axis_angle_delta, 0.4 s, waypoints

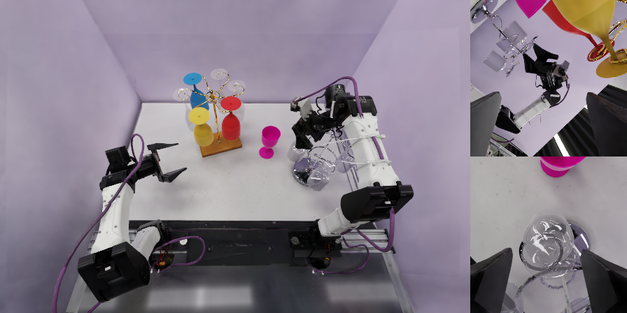R 327 -242 257, 33 44 -83, 80 -60 0, 74. L 251 219 250, 59 -74 -33, 71 27 65, 91. Camera -110 11 858, 51 0 -86, 0 -100 0

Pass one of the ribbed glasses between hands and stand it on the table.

right position: 0.0 0.0 -0.1; rotation: 0.10 0.07 0.99 0.5; gripper: 4.5
left position: 0.0 0.0 0.0
